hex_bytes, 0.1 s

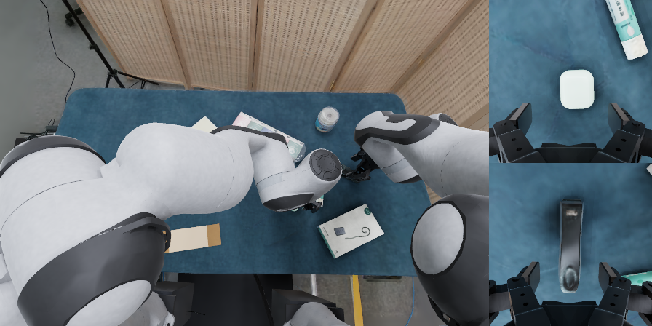R 387 781 313, -22 97 10, -40 0 -92, 59. L 178 786 199, 1 100 3, 80 1 -60, 75. Camera 858, 2 92 38, 100 -2 0

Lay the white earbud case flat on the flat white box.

8008008008008008004E27F980287A7F97FF80D1F5
